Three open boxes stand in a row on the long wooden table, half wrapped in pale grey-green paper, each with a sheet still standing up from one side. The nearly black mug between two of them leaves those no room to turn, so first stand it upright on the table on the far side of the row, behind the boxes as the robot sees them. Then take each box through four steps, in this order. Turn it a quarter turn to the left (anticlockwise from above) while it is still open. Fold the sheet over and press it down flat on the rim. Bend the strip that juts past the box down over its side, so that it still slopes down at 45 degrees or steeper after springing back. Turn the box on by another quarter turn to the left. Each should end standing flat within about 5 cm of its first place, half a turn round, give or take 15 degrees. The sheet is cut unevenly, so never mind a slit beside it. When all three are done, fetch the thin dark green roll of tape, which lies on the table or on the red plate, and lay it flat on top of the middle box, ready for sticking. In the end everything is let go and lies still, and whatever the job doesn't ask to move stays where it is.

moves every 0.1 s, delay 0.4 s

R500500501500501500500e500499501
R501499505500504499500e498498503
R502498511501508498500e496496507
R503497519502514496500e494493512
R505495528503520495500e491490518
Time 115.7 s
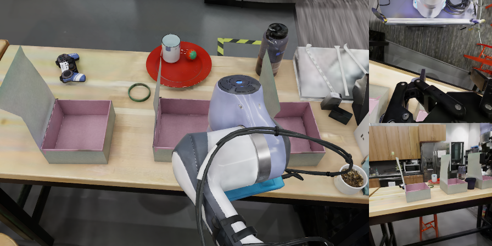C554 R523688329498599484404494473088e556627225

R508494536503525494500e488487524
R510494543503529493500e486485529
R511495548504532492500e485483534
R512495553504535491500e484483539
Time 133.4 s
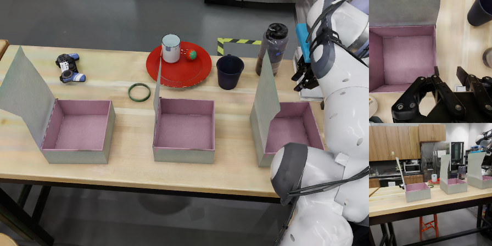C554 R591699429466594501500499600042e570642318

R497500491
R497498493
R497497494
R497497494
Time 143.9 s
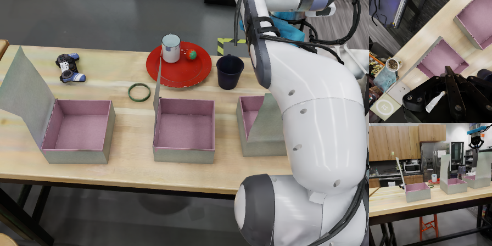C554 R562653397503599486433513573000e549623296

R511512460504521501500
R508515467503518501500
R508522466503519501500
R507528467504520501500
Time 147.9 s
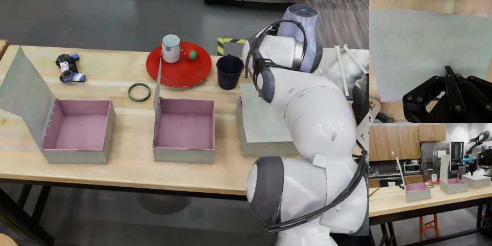C554 R575712425500600500494500600000e555629307

R497512504
R497512504
R497512504
R497512504
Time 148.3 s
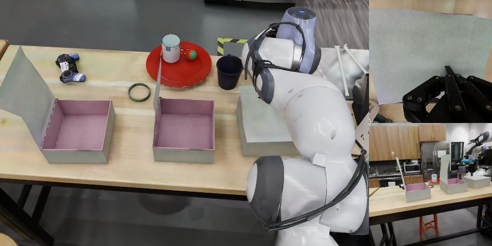C554 R575714425500600500494500600000e555629307

R497512504
R497512504
R497512504
R497512504
R497512504
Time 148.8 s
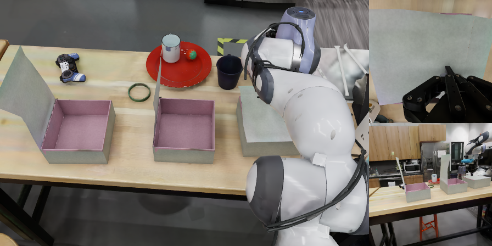C554 R575714425501600500495500600000e555630308

R497512504
R497512504
R497512504
R496500514
R495488524
R495488538
R496489546
R498501542
R499513535
R501522520
R501524507
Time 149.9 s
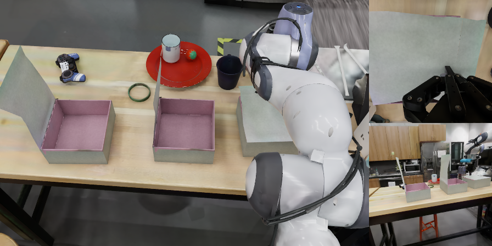C554 R574713431501600501495499600000e556632311

R502523498
R502521493
R487510492
R473499493
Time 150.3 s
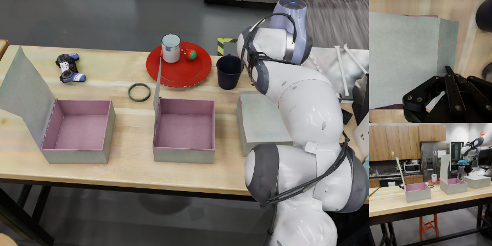C554 R574718439501600501495499600000e557640320

R473494492
R465485492
R462476492
R463477481
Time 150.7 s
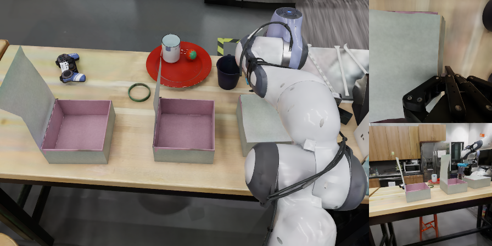C554 R573725440500600500495500600000e558641321

R464480468
R469486459
R474489452
R476491448
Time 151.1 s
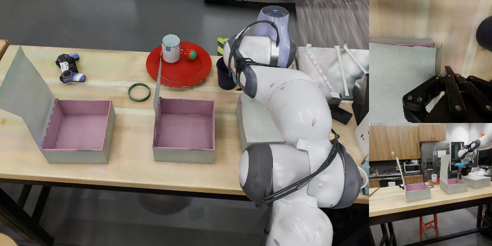C554 R564724440500600501495499600000e555640321

R478492446
R480492443
R481491441
R483491441
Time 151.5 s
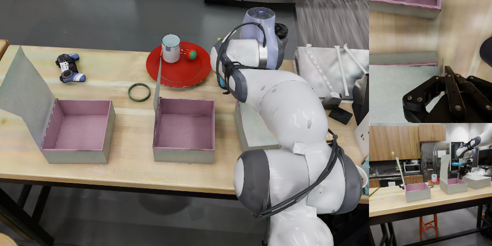C554 R554721434501600500495500600000e551635316

R486491440
R488492440
R489492442
R492492442
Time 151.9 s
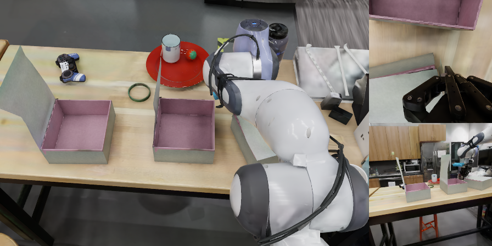C554 R547721420501600499494501600000e548626303

R494492441
R496492443
R487492452
R478492461
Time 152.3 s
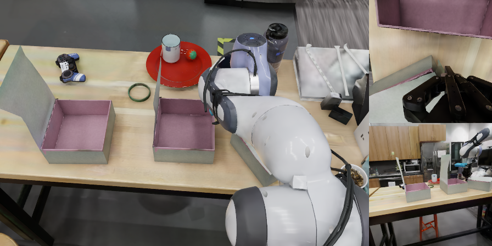C554 R545721405501600499495501600000e544621291

R469492468
R463492472
R482492469
R502492466
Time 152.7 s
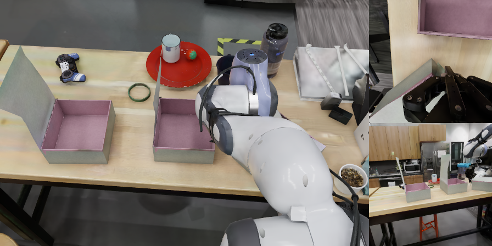C554 R543721393502600498497502600000e542618279

R519492463
R528492461
R531491459502500502500
R530491459502499503500
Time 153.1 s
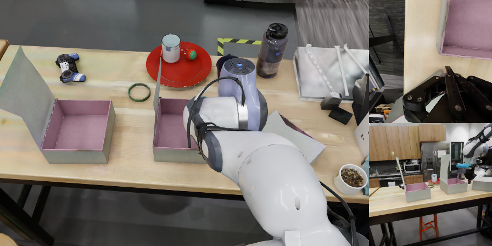C554 R535721384501600498495502600000e539617271

R529491459502499503500
R528491459502498503500
R526491461502498502500
R518491470502498502500
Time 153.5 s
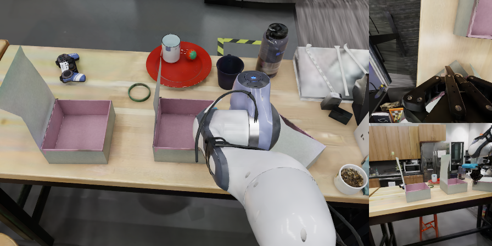C554 R544721373502600498497502600000e538617260

R515491474
R513492477
R513492479
R512492481
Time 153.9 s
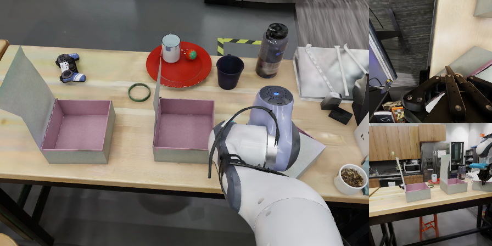C554 R553721362502600499498501600000e537618250

R511491483
R510491485
R509491486
R509491486
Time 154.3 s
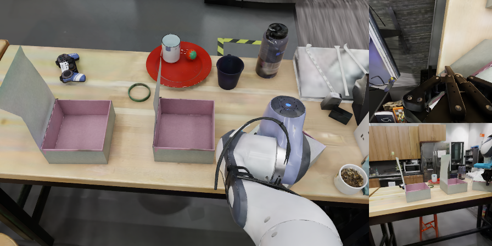C554 R557721357501600500498500600000e536619244

R509491486
R509491487
R507491489
R505491491
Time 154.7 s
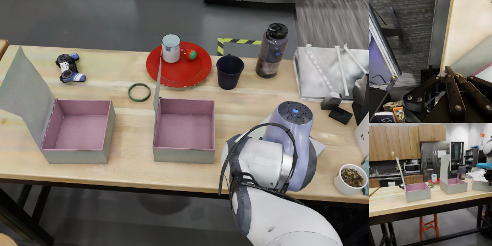C554 R560721354501600501498499600000e535620241

R503491493
R502491494
R502491494
R502492496
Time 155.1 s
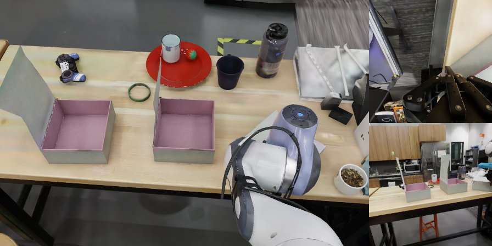C554 R561721352501600501498499600000e535621239

R502493498
R501495500
R500497502
R499499502
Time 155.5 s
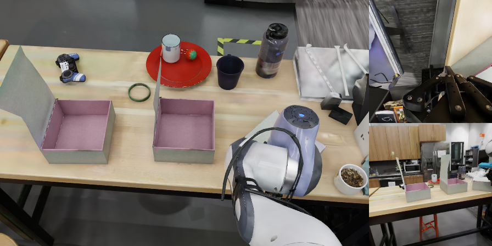C554 R562720350500600501497499600000e534621238

R499501502
R499502502
R499502502
R499502502
